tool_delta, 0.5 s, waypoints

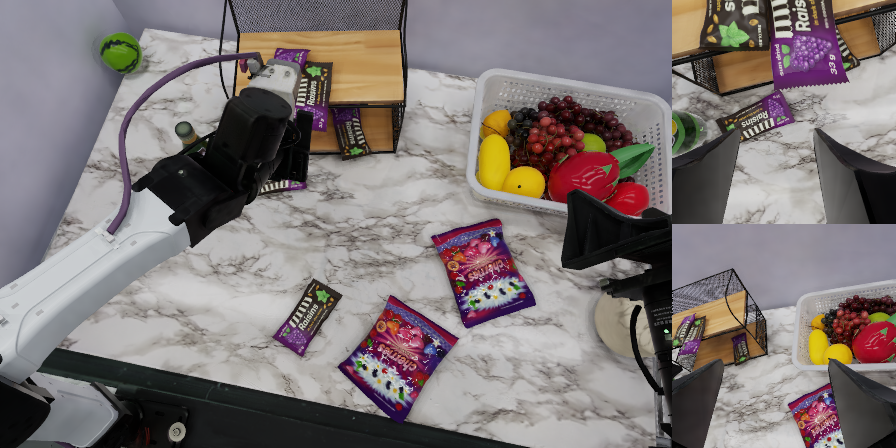R 269 385 150, 7 8 99, 95 30 -9, 86. L -90 585 335, 18 59 79, 97 1 -22, 61. Camera 779, -1 94 33, 100 1 0

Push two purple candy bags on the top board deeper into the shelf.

R500500500500500500500 L526498533500500500499
